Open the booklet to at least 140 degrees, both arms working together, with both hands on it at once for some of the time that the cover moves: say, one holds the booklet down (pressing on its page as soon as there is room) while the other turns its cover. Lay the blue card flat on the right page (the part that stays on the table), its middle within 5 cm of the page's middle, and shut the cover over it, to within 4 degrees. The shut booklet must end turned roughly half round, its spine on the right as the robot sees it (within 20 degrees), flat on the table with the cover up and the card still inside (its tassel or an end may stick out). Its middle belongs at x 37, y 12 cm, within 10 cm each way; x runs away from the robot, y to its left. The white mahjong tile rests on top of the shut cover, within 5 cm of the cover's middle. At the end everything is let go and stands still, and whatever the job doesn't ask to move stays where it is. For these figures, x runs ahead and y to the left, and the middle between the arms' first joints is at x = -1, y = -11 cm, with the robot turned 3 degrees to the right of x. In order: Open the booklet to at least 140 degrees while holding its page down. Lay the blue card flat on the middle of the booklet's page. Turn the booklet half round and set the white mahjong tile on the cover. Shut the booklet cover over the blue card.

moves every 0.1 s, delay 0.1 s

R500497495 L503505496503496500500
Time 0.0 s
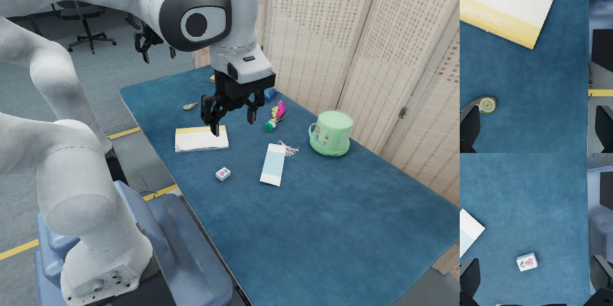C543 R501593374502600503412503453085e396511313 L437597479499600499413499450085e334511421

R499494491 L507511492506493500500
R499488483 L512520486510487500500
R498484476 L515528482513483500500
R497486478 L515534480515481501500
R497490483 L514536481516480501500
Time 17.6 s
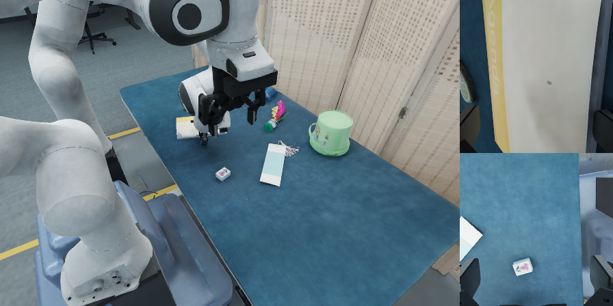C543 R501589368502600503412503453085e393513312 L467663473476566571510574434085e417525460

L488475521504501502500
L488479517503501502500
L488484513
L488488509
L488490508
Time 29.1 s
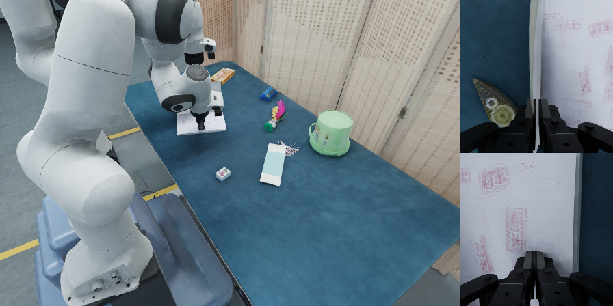C543 R467666476492591541514542410001e456528384 L463638506500600499516499401003e384506456

R500503500 L497498521481501497497
R500503499 L498501527476501496497
R500503499 L498505530473502496497
R501504498 L499510530472502496497
R501504498 L500513531471503495497
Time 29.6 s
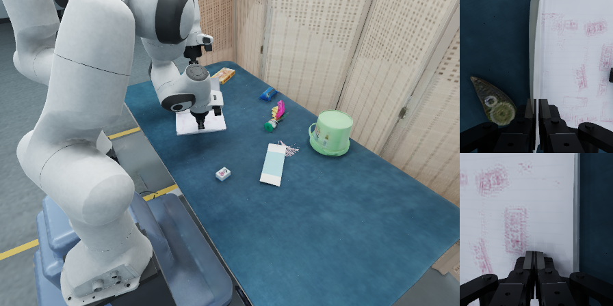C543 R467666477492591542514542410001e456528384 L461638514504596474517473405003e385510466

R501504498 L501516530471503495497
R501504498 L501518530471503494497
R501504498 L502520528471502494497
R501503498 L502521528471502494497
R501503498 L503520525473502494497
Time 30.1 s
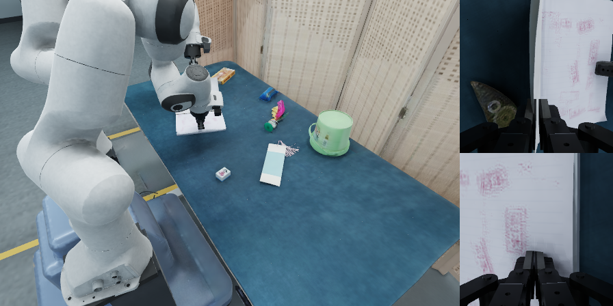C543 R467666477492591541514542410001e456528384 L459644524508581442515441420003e388522487

R501503499 L504518522476502494497
R501503499 L505517519479501495497
R501503499 L505512513486501496497
R501503499 L506510510489501497497
R501503499 L506508508491501497497
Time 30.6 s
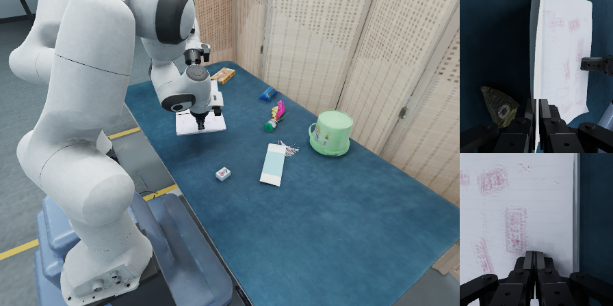C543 R467666477492591541514542410001e456528384 L458650530511563423511422438003e389539503

R501503499 L506508508492501497497
R501503499 L505509508492500497497
R500503499 L504509508491500497497
R500503499 L503510508491500497497
R500503499 L504508507493500497497
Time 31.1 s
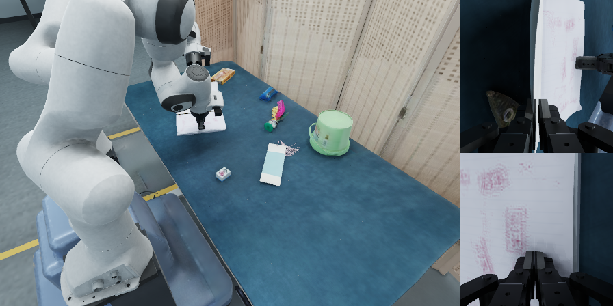C543 R467666477492591541514542410001e456528384 L458653531511555417510417446003e390547508

R500503499 L504506506495499498497
R500503499 L504504504497499498497
R500503499 L504502503
R500503499 L504501503
R500503499 L504501503
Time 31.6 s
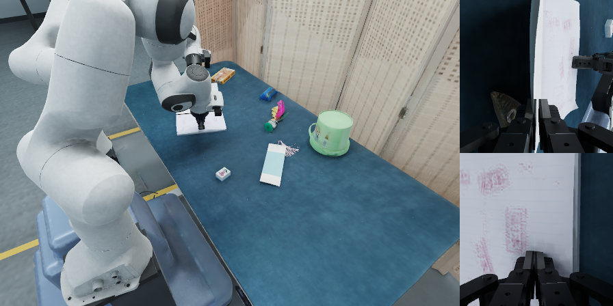C543 R467666477492591541514542410001e456528384 L458654532512551415509414449003e390552510

R500503499 L504501503
R500503499 L504501502
R499503499 L504500502
R499503499 L503500502
R498503499 L502500502
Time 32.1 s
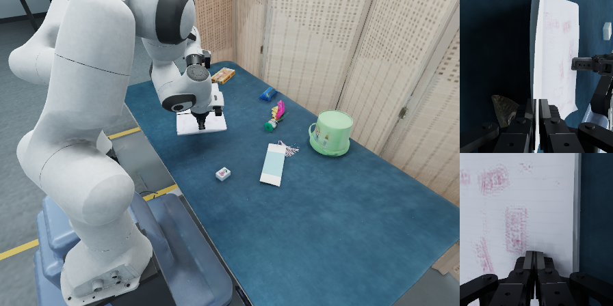C543 R468666477493591541514542410001e456528384 L459654532513551415508414450003e391552510

R497503499
R497503499
R497503499
R497503499
R504493494499497500514
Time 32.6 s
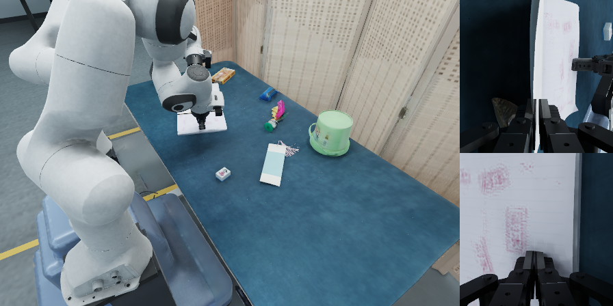C543 R468666477493591541514542410001e456527384 L459654532513551415508414450003e391553510

R510483488498494499500
R523470478496488497511
R536458466494484495500 L498500501
R540458462494482494506 L498500500
R537460460495481494509 L498500499
